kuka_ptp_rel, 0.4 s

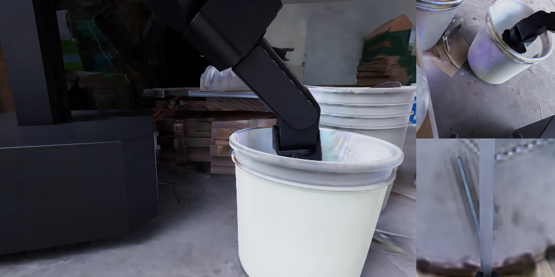R joints -53 37 97 -37 -35 38 27, 446 -424 97, 5 -13 -99, 91 -40 10, 4. L joints 36 -50 -19 134 95 26 -66, 351 145 573, 39 -76 -52, -64 -63 45, 28. Camera 191 -735 352, 24 94 -24, 97 -25 0

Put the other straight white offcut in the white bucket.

R: PTP_REL {A1 0.97, A2 -2.89, A3 0.79, A4 5.44, A5 1.21, A6 0.51, A7 -3.30}
R: GRIP(0.0)
L: GRIP(29.9)
